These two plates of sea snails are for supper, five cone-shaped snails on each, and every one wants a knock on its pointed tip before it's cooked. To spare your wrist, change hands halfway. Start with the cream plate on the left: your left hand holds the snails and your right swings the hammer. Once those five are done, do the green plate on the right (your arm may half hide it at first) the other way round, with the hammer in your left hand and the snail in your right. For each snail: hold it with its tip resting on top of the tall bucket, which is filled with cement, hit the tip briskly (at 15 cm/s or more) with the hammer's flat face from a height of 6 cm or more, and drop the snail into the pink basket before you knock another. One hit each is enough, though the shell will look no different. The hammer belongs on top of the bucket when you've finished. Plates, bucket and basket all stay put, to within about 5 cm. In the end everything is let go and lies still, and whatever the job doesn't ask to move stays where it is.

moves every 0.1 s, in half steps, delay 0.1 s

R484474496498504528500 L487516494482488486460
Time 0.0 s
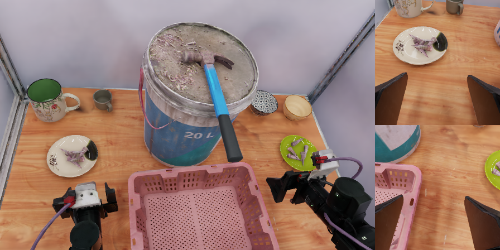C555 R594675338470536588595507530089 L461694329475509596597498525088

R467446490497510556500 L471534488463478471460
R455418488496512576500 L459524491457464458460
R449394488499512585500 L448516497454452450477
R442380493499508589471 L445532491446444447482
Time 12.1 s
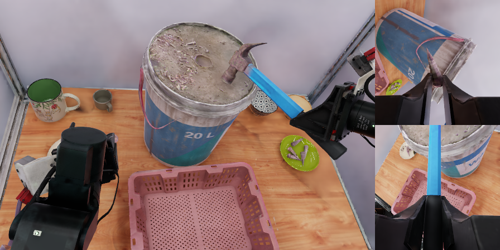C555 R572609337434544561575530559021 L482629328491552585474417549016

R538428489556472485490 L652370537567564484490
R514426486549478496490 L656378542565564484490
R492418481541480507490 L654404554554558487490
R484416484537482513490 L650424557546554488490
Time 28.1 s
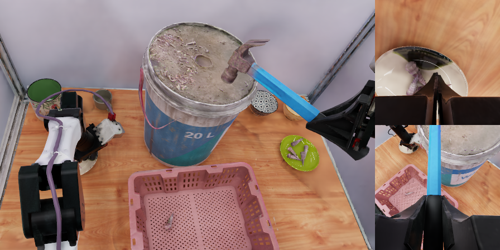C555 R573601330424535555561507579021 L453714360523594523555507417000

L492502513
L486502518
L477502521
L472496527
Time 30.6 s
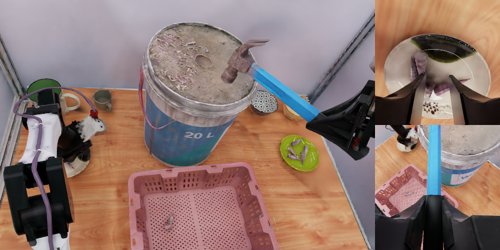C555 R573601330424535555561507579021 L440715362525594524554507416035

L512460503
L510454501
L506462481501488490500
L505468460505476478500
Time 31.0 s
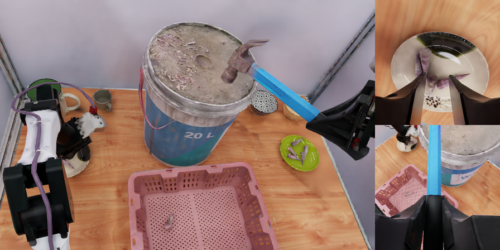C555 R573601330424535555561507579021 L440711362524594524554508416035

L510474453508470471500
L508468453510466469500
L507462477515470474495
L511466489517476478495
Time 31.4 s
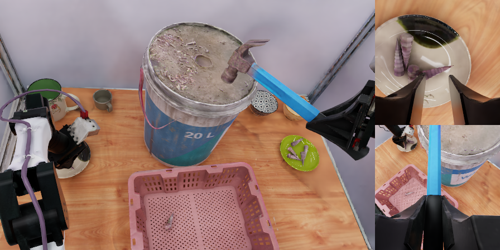C555 R573601330424535555561507579021 L440712354532591526565499424034

L516472498514484484500
L516476502511490489500
L511474505511494493500
L510476503509496495500
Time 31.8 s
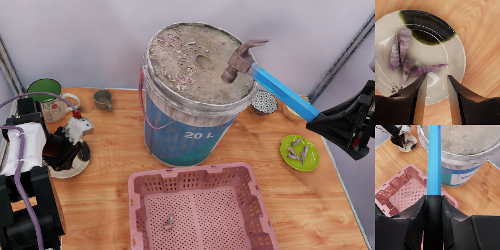C555 R573601330424535555561507579021 L441711353536588530570497428030

L510476501508496497500
L508476499508496497500
L506478501506496499500
L503482504506498499500
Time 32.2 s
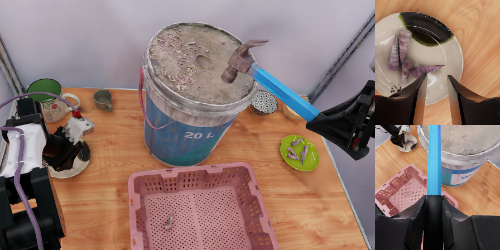C555 R573601330424535555561507579021 L442709353536587533571497429030

L501494504
hold
L500506498
L500506498
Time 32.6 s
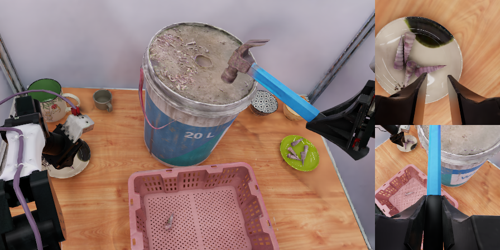C555 R573601330424535555561507579021 L442707353536586535571499430030

L500504498
L500504498
L500504498
L500504498
L500504498
L500504498
L500504498
L502500502486480500505
L505496509474460501505
L502494512466442502500
L499494520461430505500
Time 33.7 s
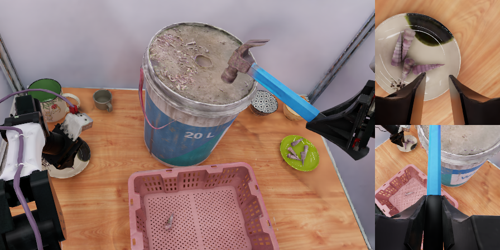C555 R573601330424535555561507579021 L442706354534587535578494437035

L500500512459424505500
L495506505457418507500
L492504503459414509500
L492502503462412511500
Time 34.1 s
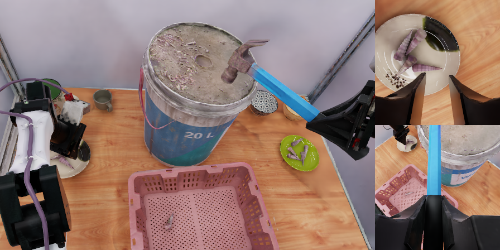C555 R573601330424535555561507579021 L443704357523593530594487467035

L492502503468412514500
L494504503472410517500
L491504507476410517500
L491504511479410520500
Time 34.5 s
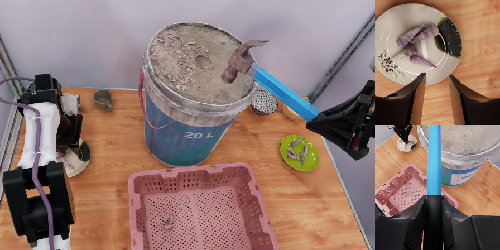C555 R573601330424535555561507579021 L443703358510597523599488507035

L489506511483410522500
L489506509487410523500
L489506511491410525500
L488506513494410528500
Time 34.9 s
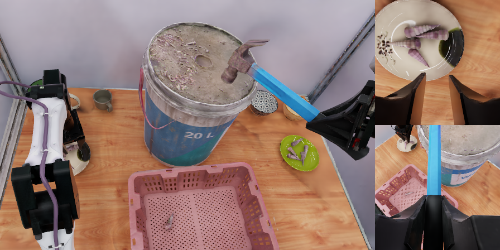C555 R573601330424535555561507579021 L443703360496598518588495546035

L486506516500410530500
L484508516504410531500
L482508516508412533500
L480508518512412534500
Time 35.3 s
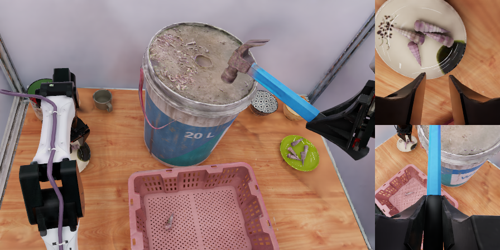C555 R573601330424535555561507579021 L444703362482597513563502577035

L479510520518414536500
L479510520520414537500
L480514518523416539500
L478514517527418540500
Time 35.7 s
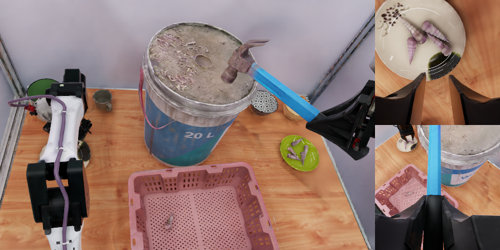C555 R573601330424535555561507579021 L444703364467594510529500596035

L476516515533420542500
L473508519539422543500
L473498523545424546500
L472482529553428547500
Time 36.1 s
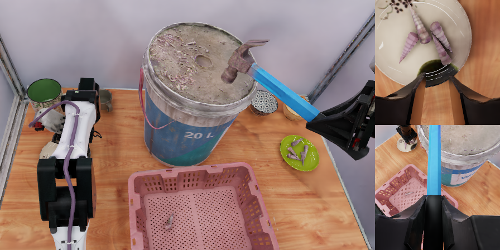C555 R573601330424535555561507579021 L445709365453588504494492599035

L471472525543446542500
L472468517530466532500
L470460514521480527500
L471460508513488522500
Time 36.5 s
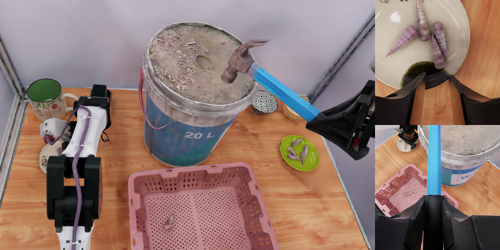C555 R573601330424535555561507579021 L445711368443582505473476593035

L475464505507494521500
L477464503506496519500
L480466501504498519500
L482470502504498515500
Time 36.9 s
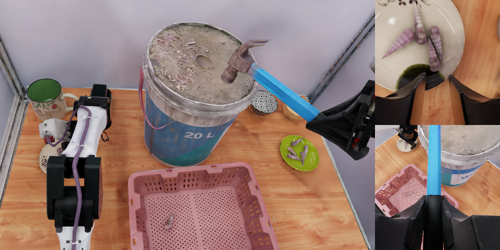C555 R573601330424535555561507579021 L443710368440580505470471591035

L488478500503500510500
L494490501501500506500
hold
L502506500
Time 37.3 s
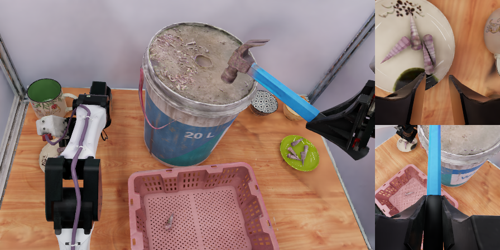C555 R573601330424535555561507579021 L441705369435576506471468590035

L504508501
L504508501
L504508501
L504508501
L502508498
L502508498
L502508498
L502508498
L502508498
L500514498
L498522498498498498500
L498534498
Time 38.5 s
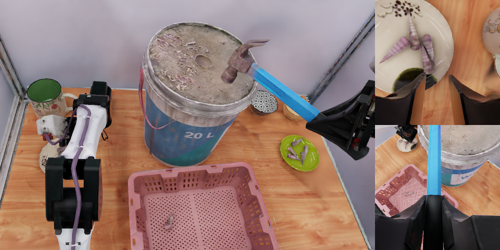C555 R573601330424535555561507579021 L441705369435576507471467590035

L498540498
L498546498
L498548500
L498544500
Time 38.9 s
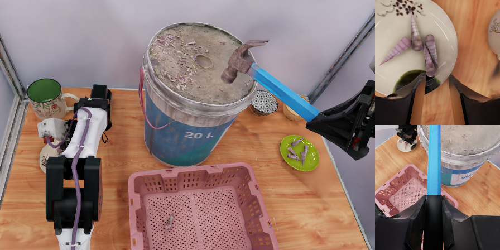C555 R573601330424535555561507579021 L441709369435576507471467590035

L498542500
L498538498
L498532500
L498530498
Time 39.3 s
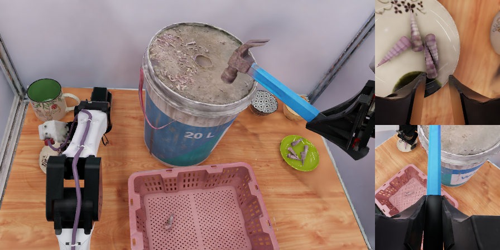C555 R573601330424535555561507579021 L441711369435576508471466590035

L499530496494498497500
L499530496494498497483
L499528496494498497483
L501524496496498498487
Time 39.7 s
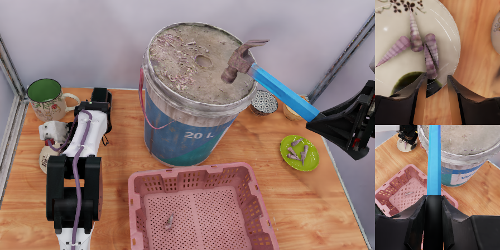C555 R573601330424535555561507579021 L441712369435576507471467590025

L500512498
hold
hold
hold
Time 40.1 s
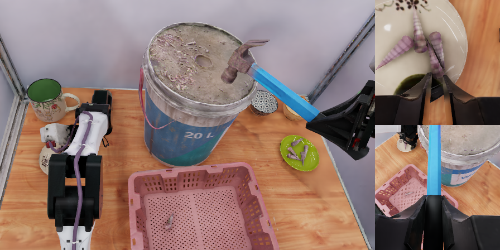C555 R573601330424535555561507579021 L441715368435576506471468590018

L502498500500500498482
L502498500500500498482
L500498500500500500489
L500498500500500500489
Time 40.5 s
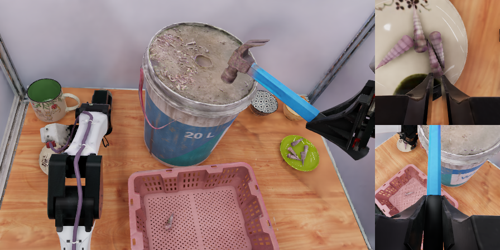C555 R573601330424535555561507579021 L441715369436576506470468590012

L500498500500500500489
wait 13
L500498502500500500516
L500498502500500500516
L500498502500500500515
hold
hold
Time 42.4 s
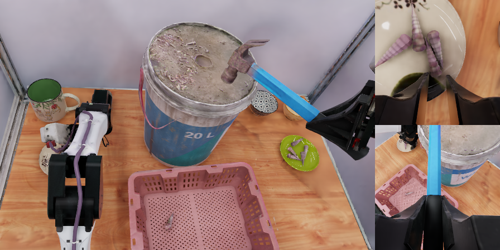C555 R573601330424535555561507579021 L441714369436576506470467590027

hold
hold
L494502497493500493500
L488504497490500485500
L484508496484498480500
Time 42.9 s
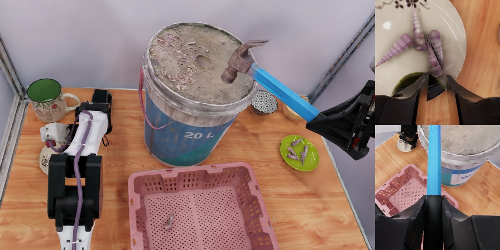C555 R573601330424535555561507579021 L442714369437577506470468590027

L479514487479498475500
L486518482480500481500
L499518480483502488500
L507516479487504492500
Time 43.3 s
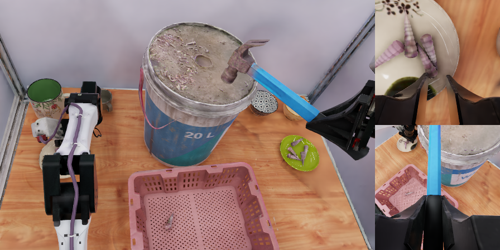C555 R573601330424535555561507579021 L438714370444583501465475590027

L508512487492504497500
L505510493494504497490
L502510496496504499490
L502510496496502499493
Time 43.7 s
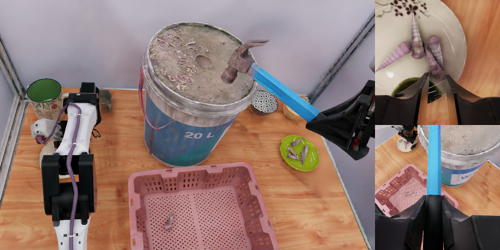C555 R573601330424535555561507579021 L439714369446584499465479591021

L501510496
L501508496
L501506496
L500502498498500500482
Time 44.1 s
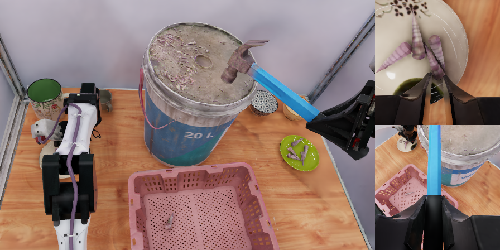C555 R573601330424535555561507579021 L439715369446584499466480592018

L500502498500500500482
L500502498500500500488
L500502498500500500488
L500502498500500500488
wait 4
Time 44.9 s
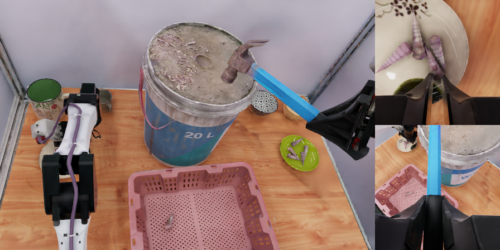C555 R573601330424535555561507579021 L439715369446584498466480592013

hold
L500498498
L500496498
L505496493498518500490
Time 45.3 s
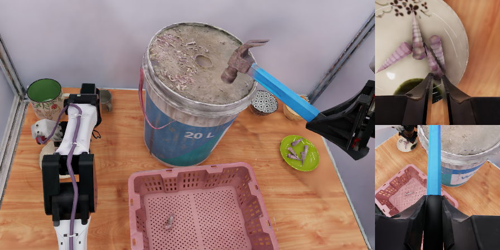C555 R573601330424535555561507579021 L439715369446584499466479592013

L510496485498536500490
L513496479498552500490
L516498482496560498490
L513498490498564498490
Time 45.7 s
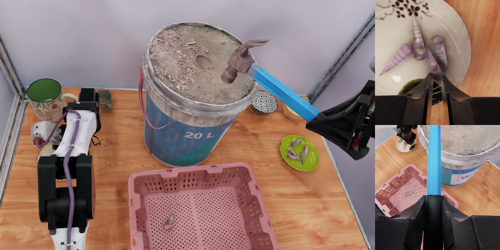C555 R573601330424535555561507579021 L440715365445583506479479596013

L513498494501566496490
L511498493499564496490
L509498493499560496490
L506498499499544496490
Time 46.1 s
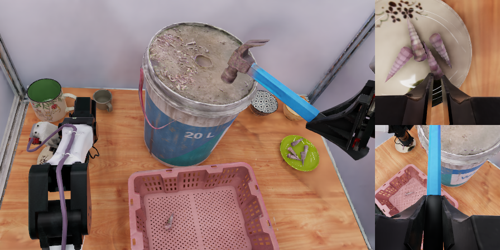C555 R573601330424535555561507579021 L441715362449583521507479598013

L506498501499528496490
L506498501497516496520
L506498499497510496520
L506498499499506496518
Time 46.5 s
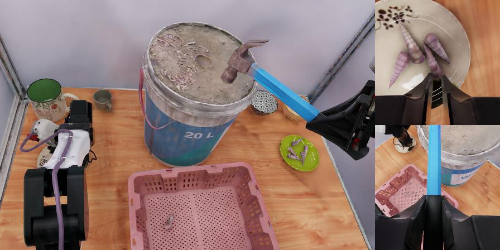C555 R573601330424535555561507579021 L441715362453583528520479596022

L502498496
L501500492
L501500492
L501498494
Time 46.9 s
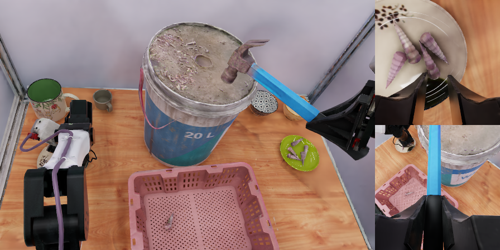C555 R573601330424535555561507579021 L442715363453584529522479595031

L501498494
L501498494
L501498496
hold
